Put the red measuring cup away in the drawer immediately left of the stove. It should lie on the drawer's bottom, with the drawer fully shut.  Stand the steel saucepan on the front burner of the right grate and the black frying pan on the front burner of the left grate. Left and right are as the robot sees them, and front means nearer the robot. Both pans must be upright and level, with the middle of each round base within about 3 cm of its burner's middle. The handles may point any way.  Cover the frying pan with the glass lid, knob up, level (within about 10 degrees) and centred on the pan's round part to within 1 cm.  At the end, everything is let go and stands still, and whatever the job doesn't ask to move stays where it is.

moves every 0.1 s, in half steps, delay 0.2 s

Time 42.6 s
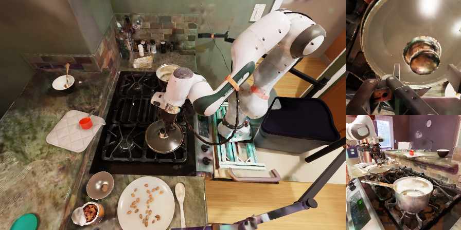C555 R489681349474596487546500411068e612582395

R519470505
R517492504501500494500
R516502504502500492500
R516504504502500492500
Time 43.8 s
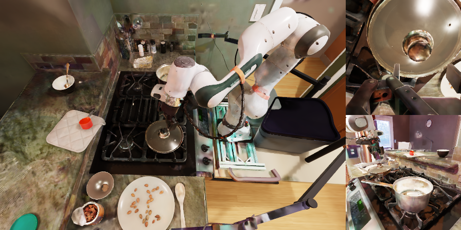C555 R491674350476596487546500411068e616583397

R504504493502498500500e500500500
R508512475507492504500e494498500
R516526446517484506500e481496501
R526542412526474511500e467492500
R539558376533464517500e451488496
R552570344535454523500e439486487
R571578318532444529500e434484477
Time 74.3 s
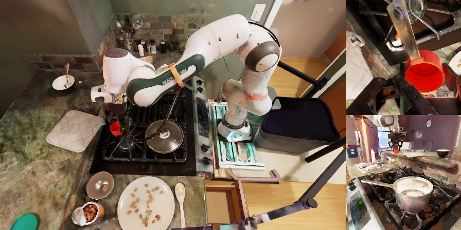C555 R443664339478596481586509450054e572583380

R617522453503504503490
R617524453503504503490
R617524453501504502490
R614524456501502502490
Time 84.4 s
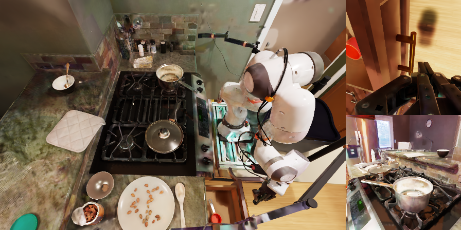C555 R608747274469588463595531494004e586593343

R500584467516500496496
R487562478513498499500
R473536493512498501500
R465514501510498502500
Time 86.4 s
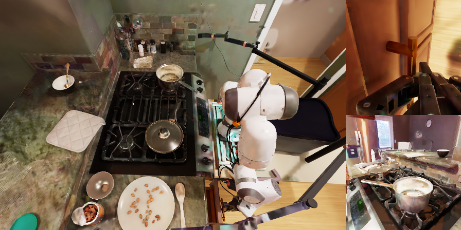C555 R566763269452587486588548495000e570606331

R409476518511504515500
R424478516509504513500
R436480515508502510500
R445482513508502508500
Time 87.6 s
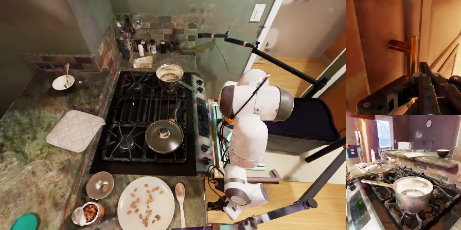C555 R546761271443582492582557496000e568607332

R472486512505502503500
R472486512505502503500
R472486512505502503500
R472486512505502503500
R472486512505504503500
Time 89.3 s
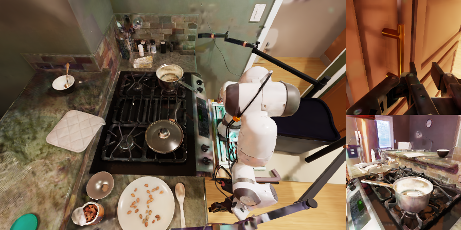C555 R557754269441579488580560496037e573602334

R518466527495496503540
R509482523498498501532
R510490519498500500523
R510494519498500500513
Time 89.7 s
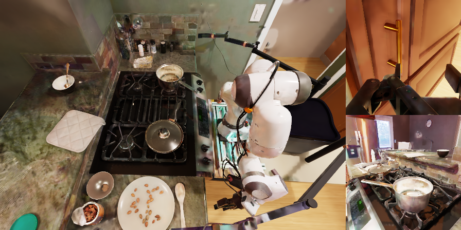C555 R561748270439577483579562497074e578597338

R509492515
R508492508
R508492502
R506496500
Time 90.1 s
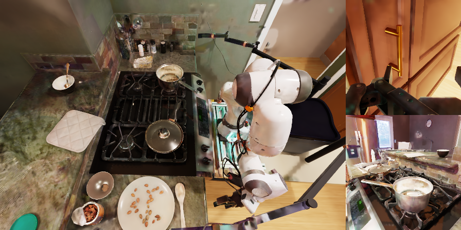C555 R561748273438577483578562496088e578596339

R504498499
R502502499
R502504499
R500504498
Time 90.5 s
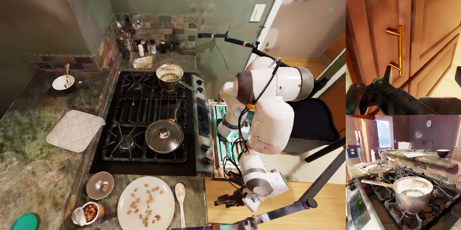C555 R562747273438577482578562496088e579596340

R500504498
R500504498
R500504498
R500504498
R500504498
R499504498
R499504498
R499504498
R499504498
R499504498
R499504498
R499504498
R498504500
R500504500
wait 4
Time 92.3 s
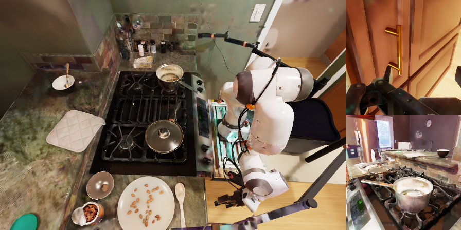C555 R562747273439577483579562496088e579596340

hold
hold
hold
hold
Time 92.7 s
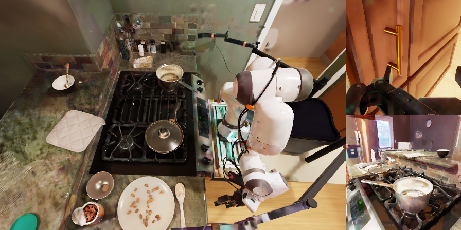C555 R562747273439577483579561496088e579596340

done
